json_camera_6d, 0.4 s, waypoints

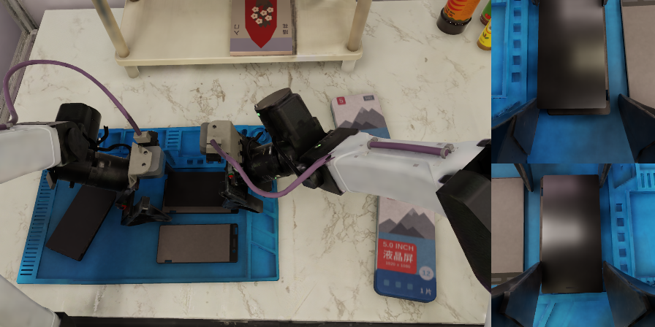R -31 39 724, -80 25 55, 2 -90 44, 67. L -141 54 743, 86 23 45, -1 89 -45, 85. Camera 701, -5 -45 -89
{"right": {"position": [-0.031, 0.039, 0.724], "rotation": [-0.605, -0.362, -0.709, 0.024, -0.899, 0.438], "gripper": 0.067}, "left": {"position": [-0.141, 0.054, 0.743], "rotation": [0.503, -0.385, -0.774, -0.008, 0.893, -0.450], "gripper": 0.085}}

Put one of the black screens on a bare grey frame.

{"right": {"position": [-0.037, 0.041, 0.725], "rotation": [-0.604, -0.361, -0.711, 0.010, -0.895, 0.446], "gripper": 0.055}, "left": {"position": [-0.141, 0.054, 0.743], "rotation": [0.503, -0.385, -0.774, -0.008, 0.893, -0.450], "gripper": 0.086}}
